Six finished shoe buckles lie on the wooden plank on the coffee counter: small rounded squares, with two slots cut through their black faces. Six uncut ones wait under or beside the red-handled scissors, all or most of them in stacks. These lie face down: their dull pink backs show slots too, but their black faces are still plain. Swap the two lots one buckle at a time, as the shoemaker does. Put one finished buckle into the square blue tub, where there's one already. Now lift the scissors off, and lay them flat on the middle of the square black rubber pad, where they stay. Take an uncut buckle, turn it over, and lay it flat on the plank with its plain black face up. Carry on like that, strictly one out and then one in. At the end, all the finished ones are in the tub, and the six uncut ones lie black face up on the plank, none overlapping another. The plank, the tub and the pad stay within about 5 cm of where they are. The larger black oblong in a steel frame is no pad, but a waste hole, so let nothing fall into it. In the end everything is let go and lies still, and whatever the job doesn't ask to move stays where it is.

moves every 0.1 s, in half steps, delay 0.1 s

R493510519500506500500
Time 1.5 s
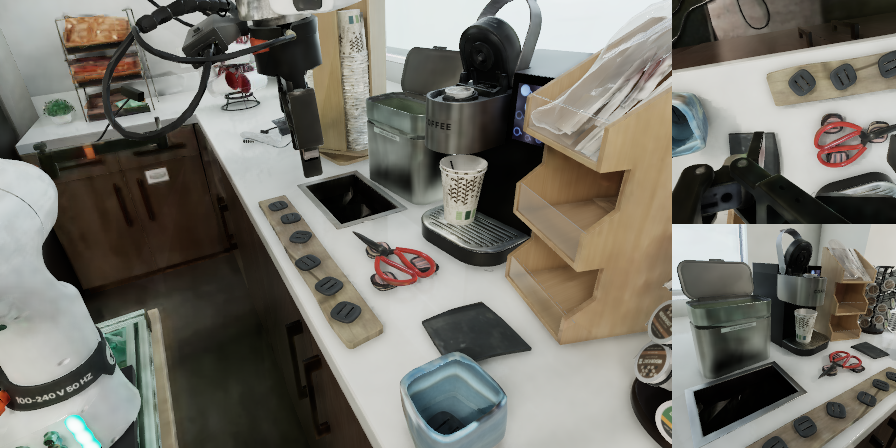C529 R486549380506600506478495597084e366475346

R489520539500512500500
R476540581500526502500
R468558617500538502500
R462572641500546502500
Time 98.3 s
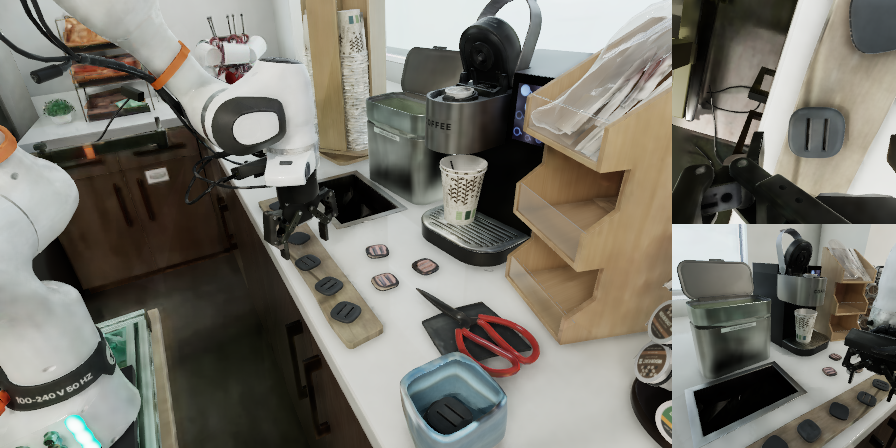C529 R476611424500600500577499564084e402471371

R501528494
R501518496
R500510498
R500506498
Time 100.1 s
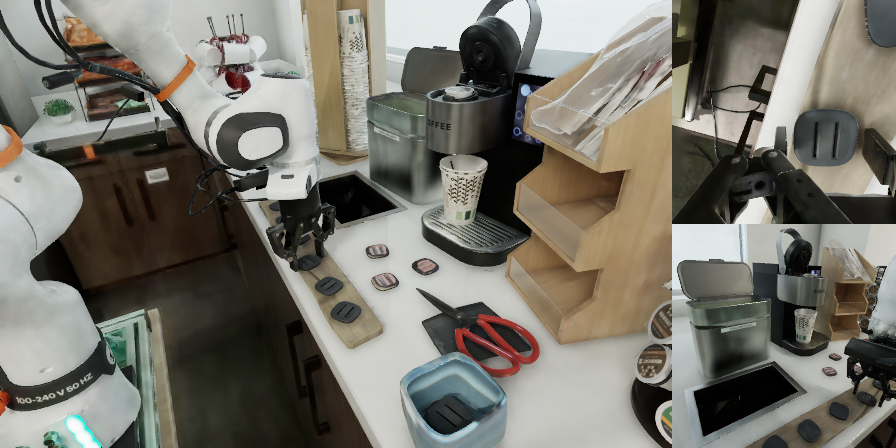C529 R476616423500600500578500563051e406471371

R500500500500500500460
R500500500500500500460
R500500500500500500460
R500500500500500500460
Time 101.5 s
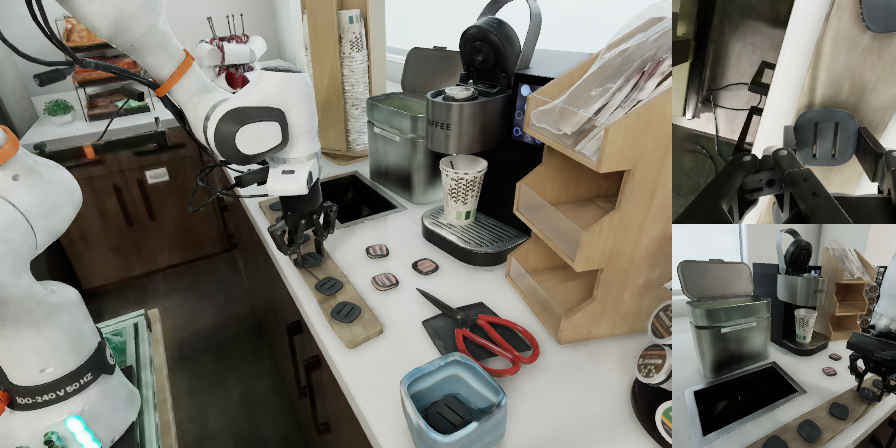C529 R478612420501600500579499562044e402471371

R566398366500512502490
R573402349503512504490
R574420345505514503490
R576436344505512505490
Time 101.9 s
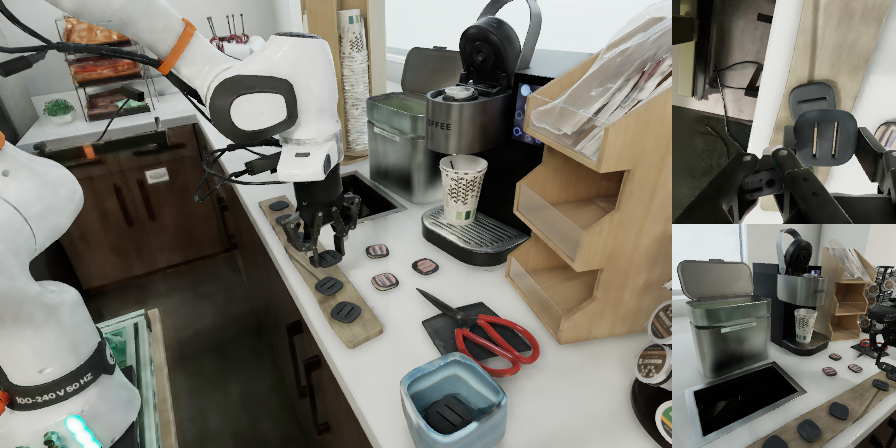C529 R489599399503600498583499555044e393470368

R576460346503512506490
R578476346503512506490
R581488348503510506490
R585496349503510508490
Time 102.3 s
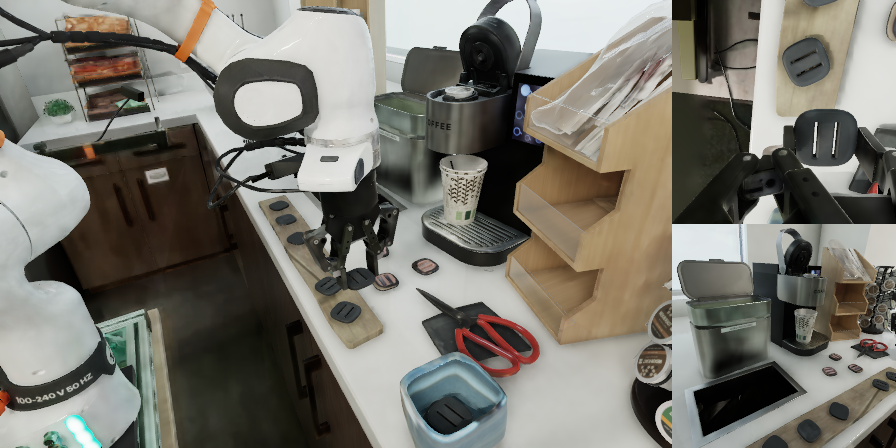C529 R501593374504600499588497547044e395470365

R589500348503508508490
R593500349503506508490
R589504358505502507490
R584508369505500507490
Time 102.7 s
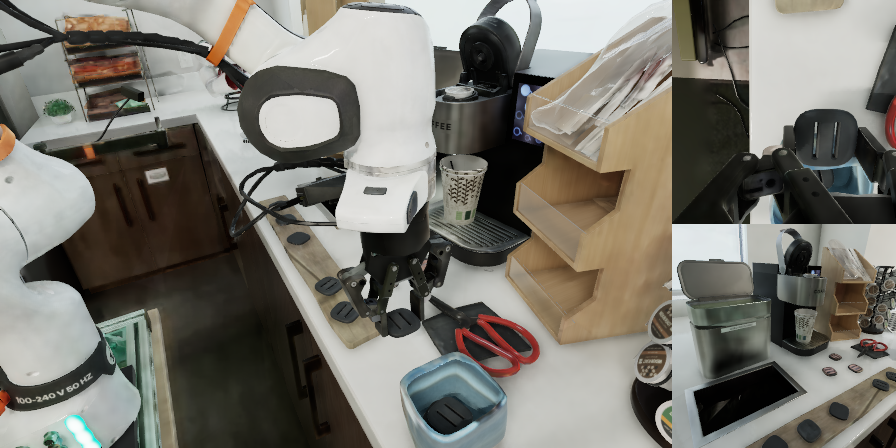C529 R513593349504600498591497541044e406470360

R566516403503496508490
R549522434503494508490
R529520470503494508490
R517512491503494506490
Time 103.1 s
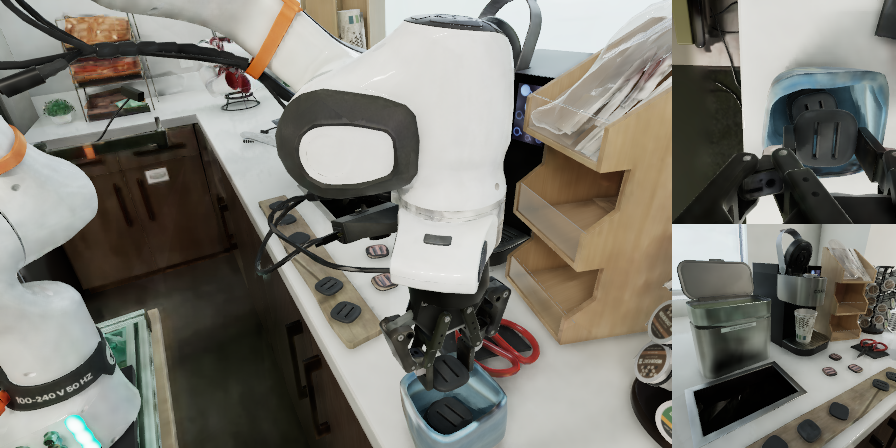C529 R522596333503600499592498540044e417472353

R510502498503494506490
R506494501503494504490
R504492499503494504490
R502492500503496504490
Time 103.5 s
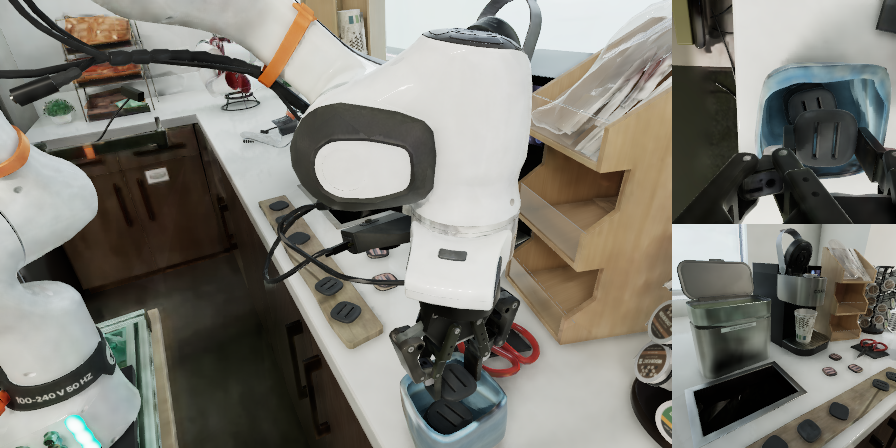C529 R523598333502600499592498540044e420473352

R502492500503496504490
R500494500
hold
hold
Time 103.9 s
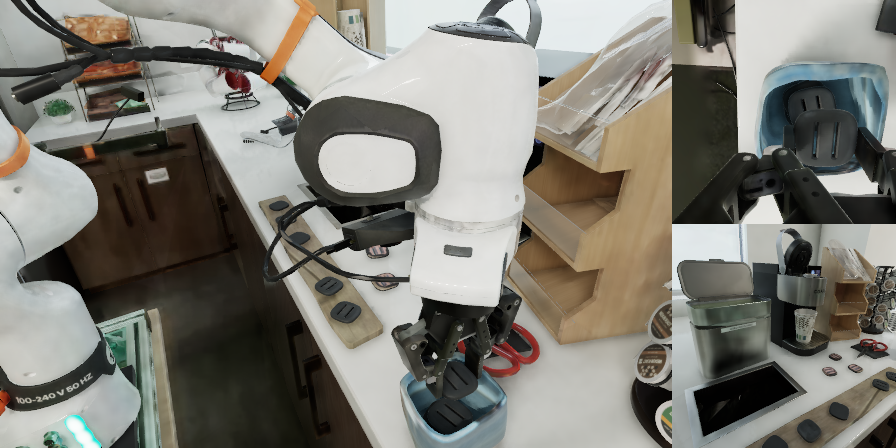C529 R523597333501600499591499542044e420474352

hold
R501502504
R501500504
R501500504
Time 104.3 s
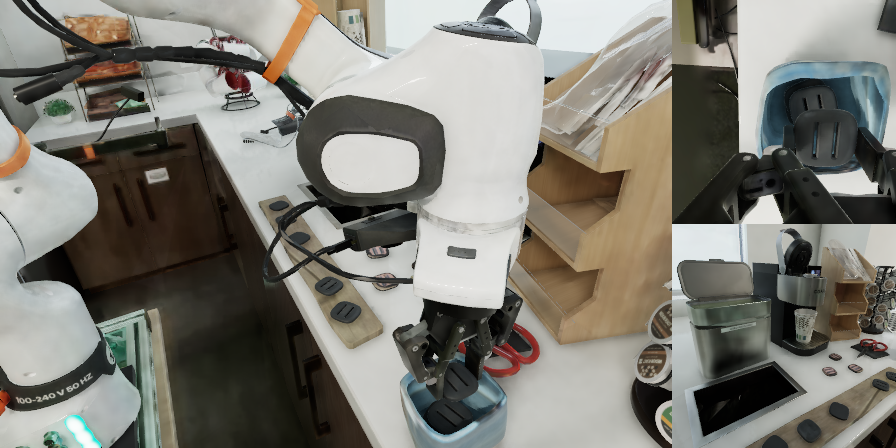C529 R523597332500600500591500542044e420474352

R501500504
hold
hold
hold
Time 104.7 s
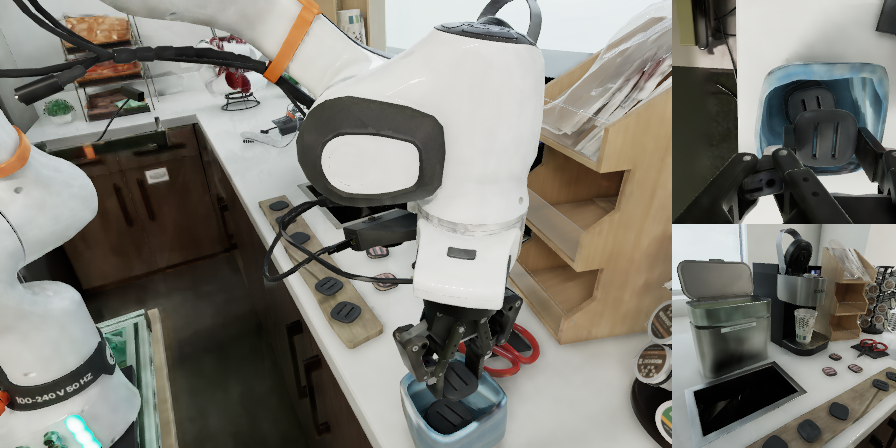C529 R523597333500600500591500542044e421474352

R500512502
R500526502
R500550502
R502570500
R504568499
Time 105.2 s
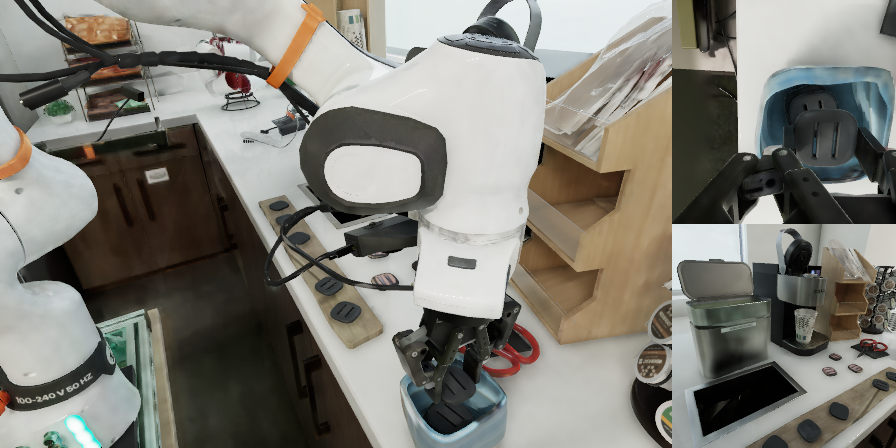C529 R523600333499600501591500542044e422474351

R502560498
R502536498495498497514
R501518496495498497508
R501506496495498495508
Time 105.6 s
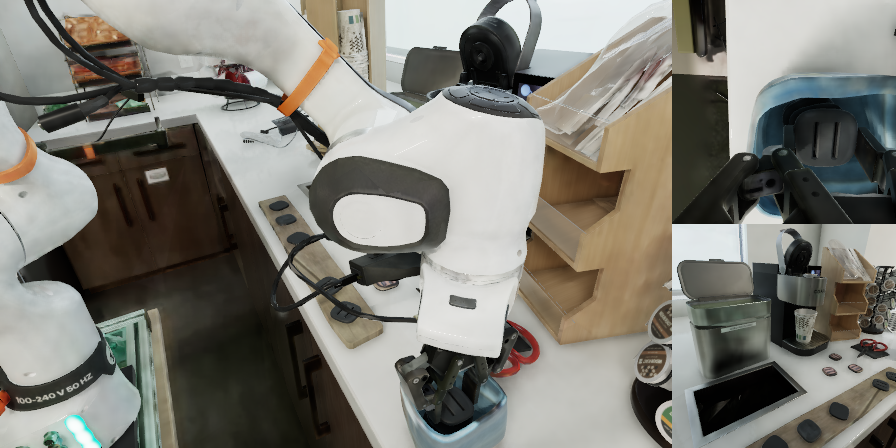C529 R523608333498600503591500541047e427476349

R501500494495498495500
R501500494495498495500
R499500494495498497500
R497502496495498497500
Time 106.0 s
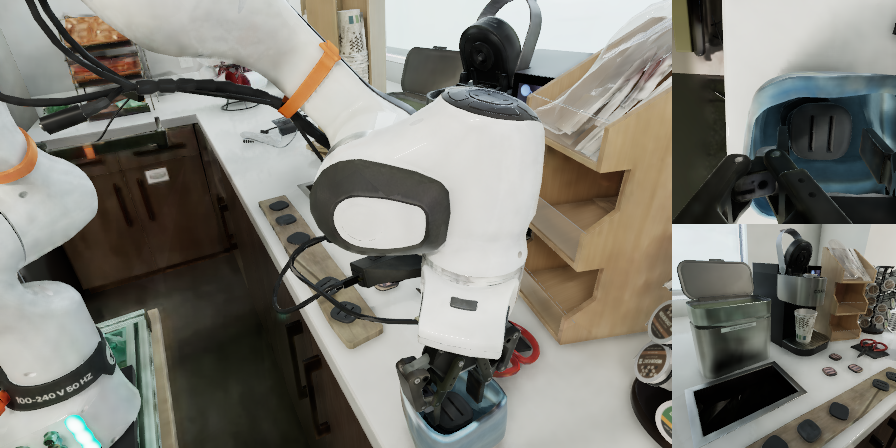C529 R524608333499600502591500541052e427477349

R495502497
R494500499
R494498499
R496494499
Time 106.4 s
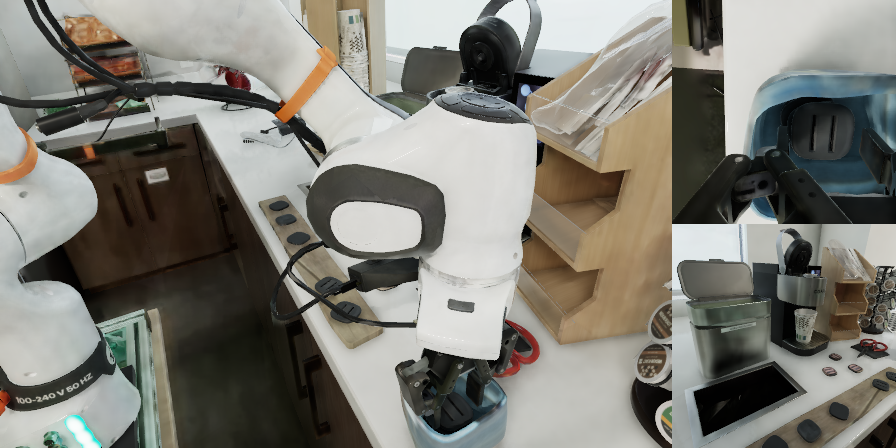C529 R524609333500600501590499543052e427476349

R498480500
R500468500
R498446500
R494428503
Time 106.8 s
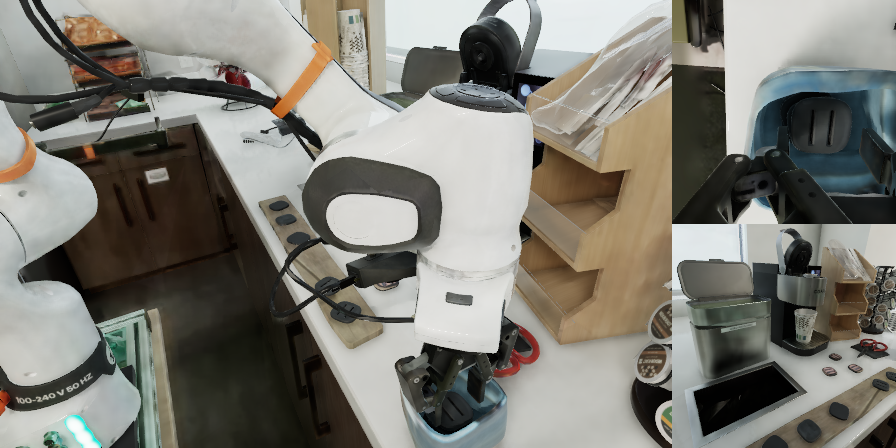C529 R524607332502600500590498543052e425476350

R492424512498504502500
R494426523496504503500
R489450563486508499533
R485472598473510497533
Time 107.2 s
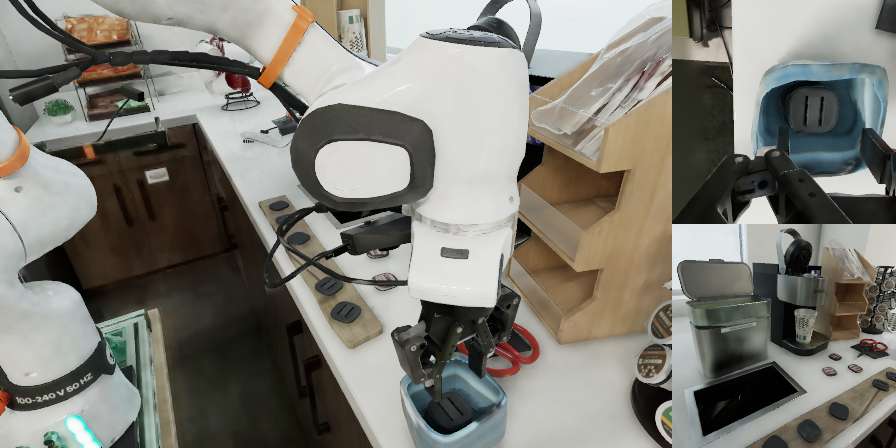C529 R524596333504600497591498542053e419473353

R476490638462512493530
R472498663455512488521
R471500670452514482513
R473498665452514480500
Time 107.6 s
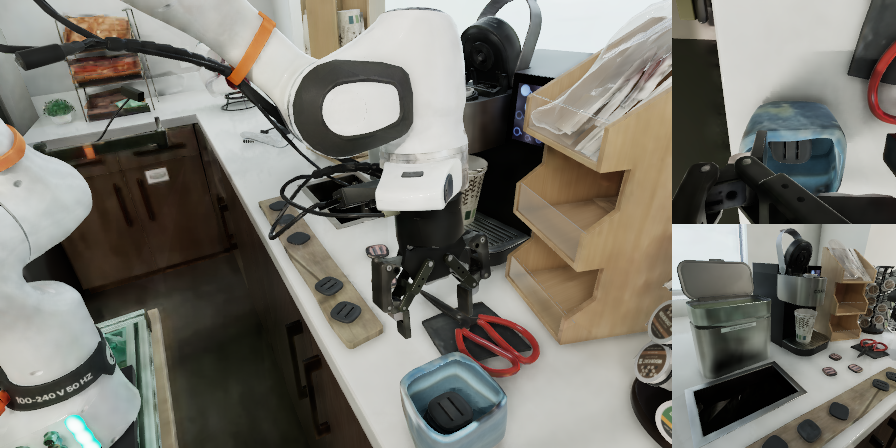C529 R522594354507597477592502539082e414472359

R473502657452516482500
R478504652450518482500
R487518655450520482500
R498532663451520484500
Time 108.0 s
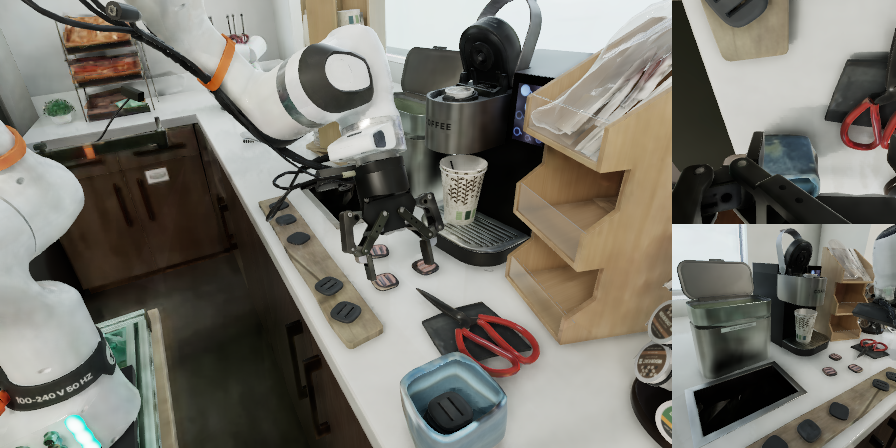C529 R515593378516586451594501533084e415473366

R504550670457518485500
R507562676459518489500
R506570674470518493500
R506572674477516498500
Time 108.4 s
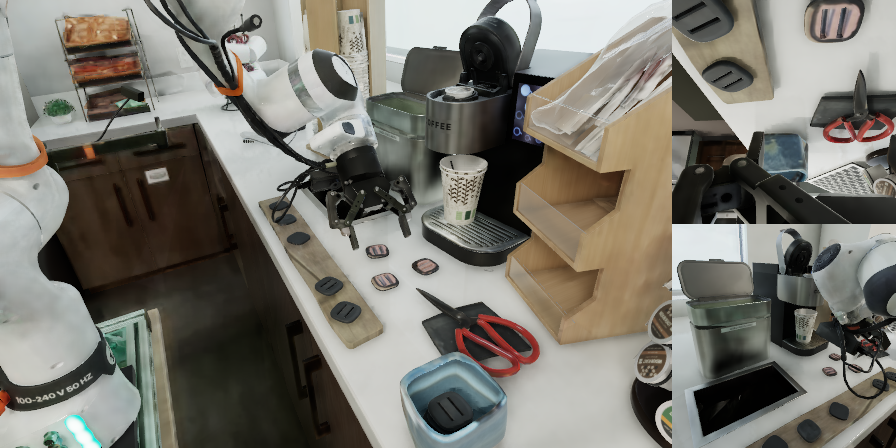C529 R511596403522570432596498529084e430480375

R507570651486514500500
R509564628492512503500
R511566585495512505500
R511564551497512505500
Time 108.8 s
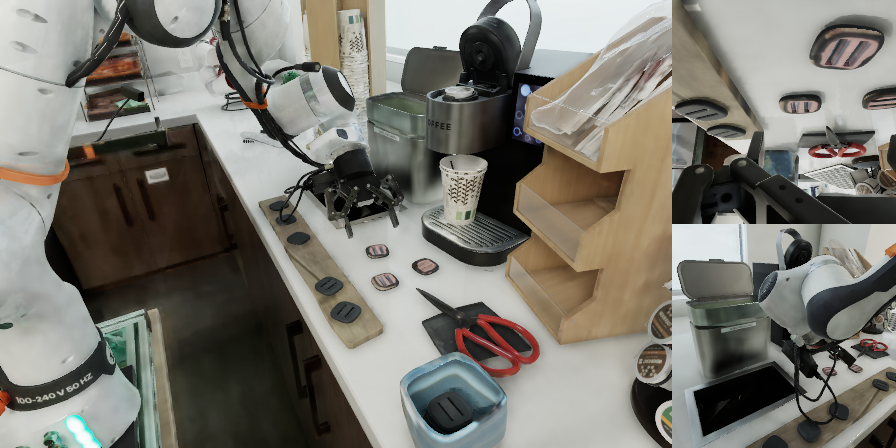C529 R510605425522565427596498527084e443494389

R512564522497510505500e532560541
R510562508497508505500e522548535
R507548505499508504500
R504540509501506504500
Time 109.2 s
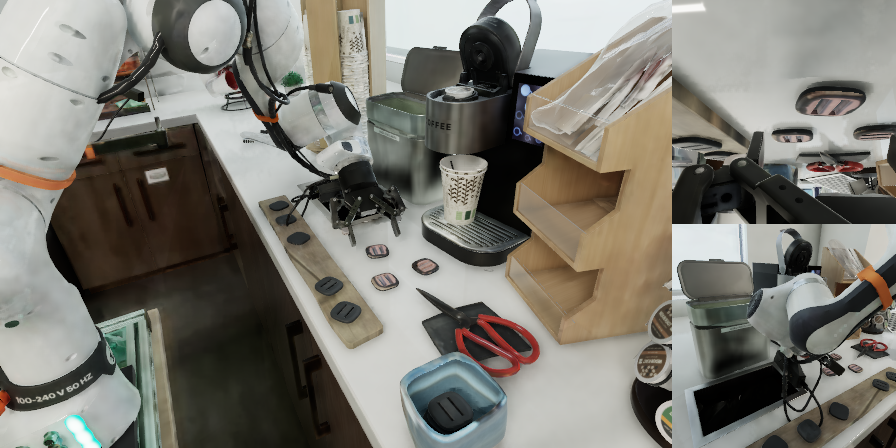C529 R511613429520563425597499525084e447501394

R500526512503506504500
R500520512503506504500
R500516510503506504500
R500516510503506504500
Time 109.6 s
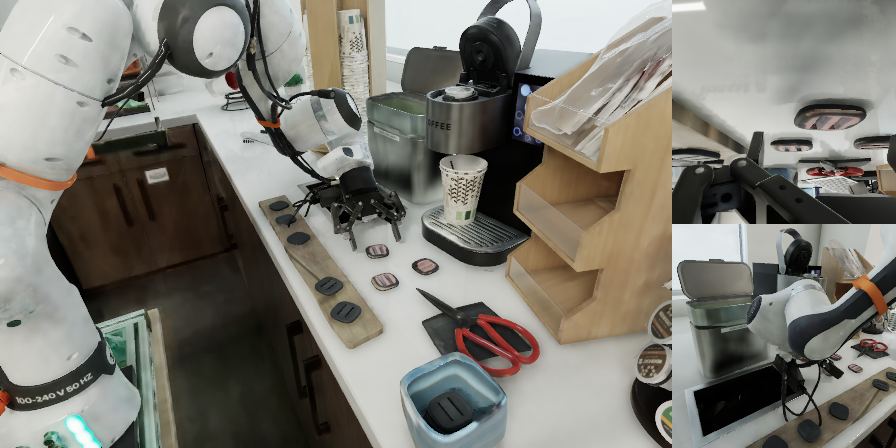C529 R511615429520563425597498525084e448502396

R499516508503506504500
R499516508503506506500
R499516506503506506500
R497512505503504504500
R496508503
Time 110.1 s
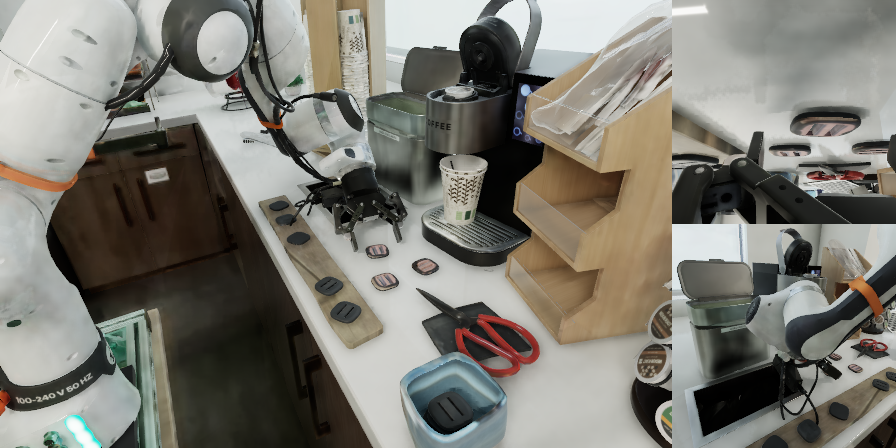C529 R511616430519564425597499523084e448503396

R496502501
hold
R498496500
R498496500
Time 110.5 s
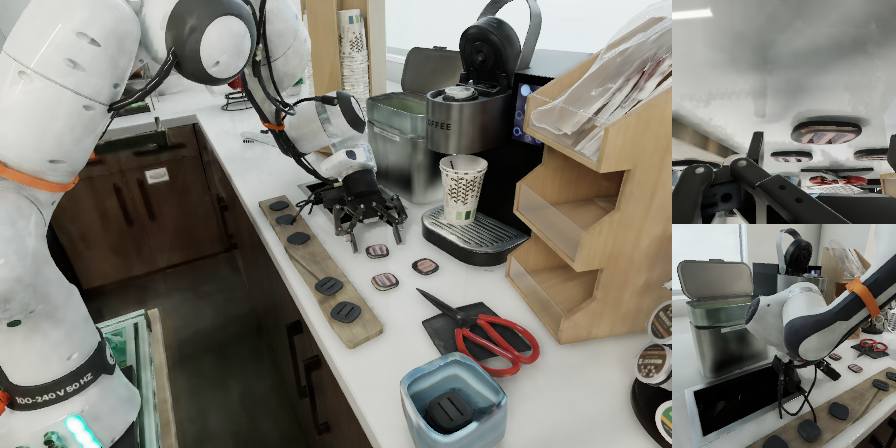C529 R511617430517564425597499522084e449504397

R498496498
R498496498
R498496498
R498496498
R500496498
R500496498
R500496498
R500496498
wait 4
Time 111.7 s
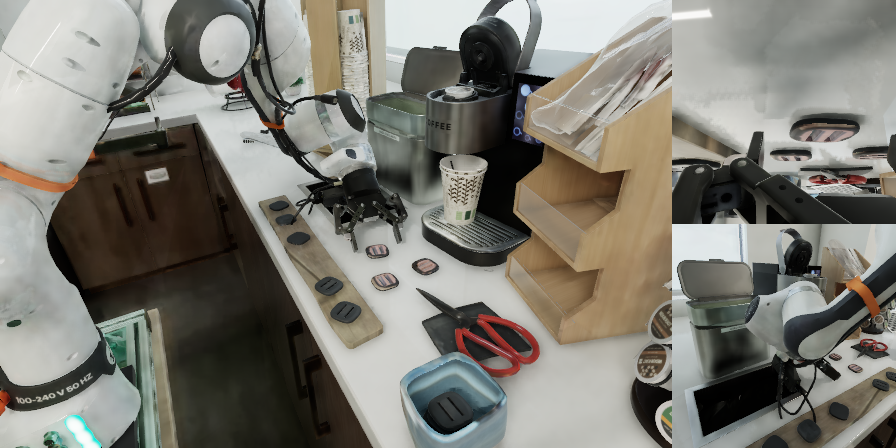C529 R511617430518564425597499522084e449504397

hold
hold
hold
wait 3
R500502500500500500460
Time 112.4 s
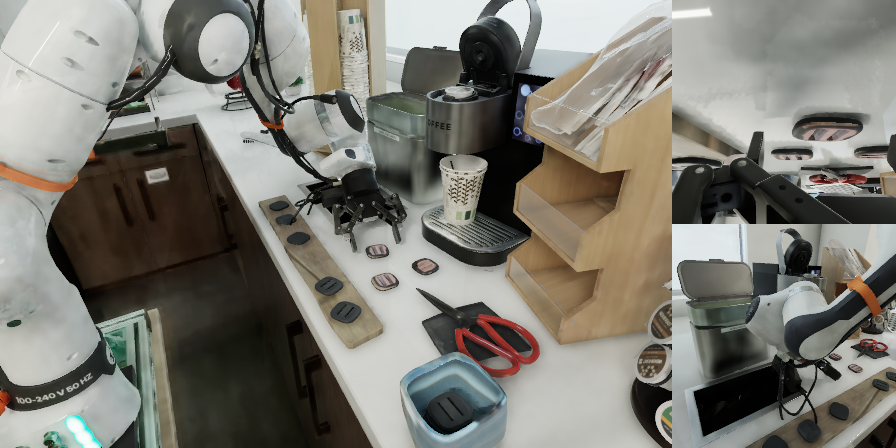C529 R511617430518564425597500523084e449504396

R500502500500500500460
R500502500500500500460
R500502500500500500460
R500500500500500500460
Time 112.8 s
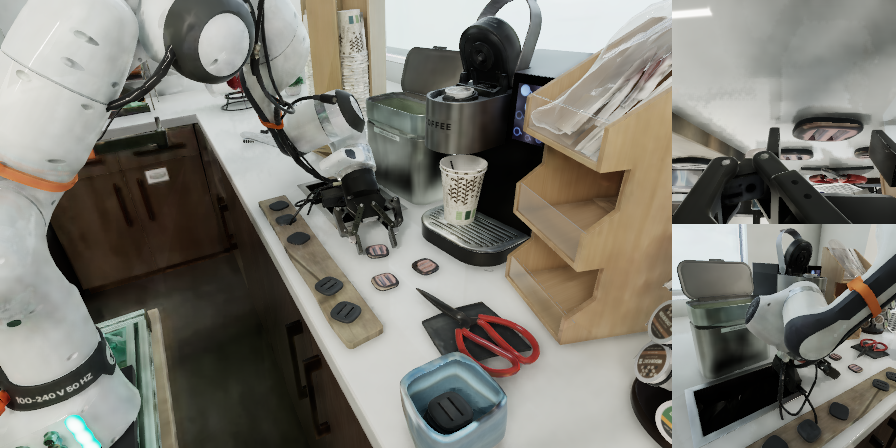C529 R511617430518564425597500523059e449504396

R500500500500500500460
R500500500500500500460
R502500500500500500460
R502500500500500500460
